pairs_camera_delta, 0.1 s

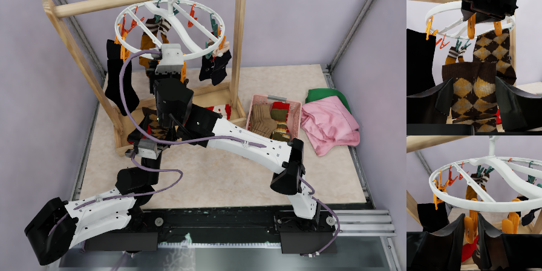R -117 -191 677, -19 -90 40, 97 -10 24, 22. L -130 -57 743, 15 -98 -11, 99 16 -7, 69. Camera 955, -4 -48 -88

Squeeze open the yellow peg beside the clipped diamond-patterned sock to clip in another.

R: position x=+2 y=-1 z=+0 rotation rx=-0.2 ry=+0.2 rz=+0.3 grip=-4 | L: position x=+3 y=-34 z=+0 rotation rx=-0.1 ry=+1.0 rz=+0.6 grip=-10
